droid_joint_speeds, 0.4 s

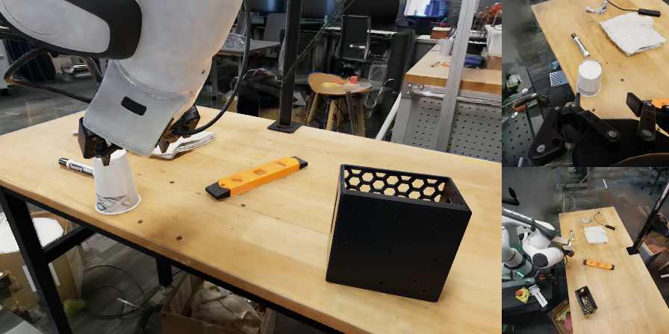R joints 11 -26 -35 -163 43 135 61, 374 -6 120, 29 62 -73, 91 -43 0, 80. Camera 66 -368 327, 78 43 -45, 49 -87 3

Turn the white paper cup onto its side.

[0.10, 0.08, -0.09, 0.00, 0.13, -0.02, -0.18, 0.09]
